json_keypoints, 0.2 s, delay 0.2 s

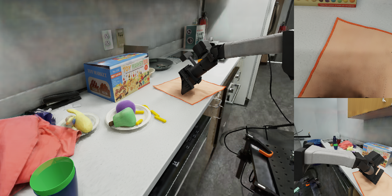R 497 -279 15, 71 -8 -70, -14 -99 -3, 73. Camera 371 471 358, 37 -81 -46, -92 -40 -4
{"arm": {"points": [411.3, -268.6, 98.9, 503.4, -232.7, 16.5, 489.9, -324.9, 14.0]}}

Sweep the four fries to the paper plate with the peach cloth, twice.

{"arm": {"points": [390.7, -302.3, 90.3, 477.6, -262.5, 4.0, 466.7, -355.4, 0.9]}}
